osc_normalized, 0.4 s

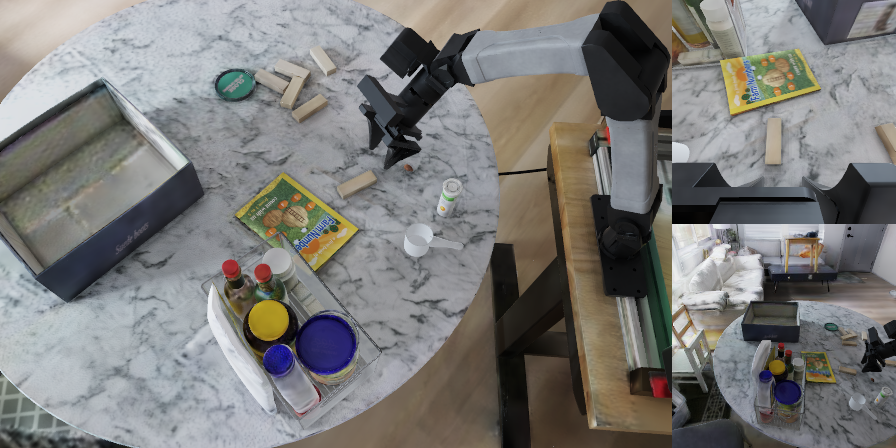R 428 -142 42, 58 38 -72, 56 -83 1, 48. Camera 468 454 905, 4 -46 -89, -100 -7 -1

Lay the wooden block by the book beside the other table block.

[0.016, 0.067, -0.012, 0.032, -0.026, -0.015, -0.30]
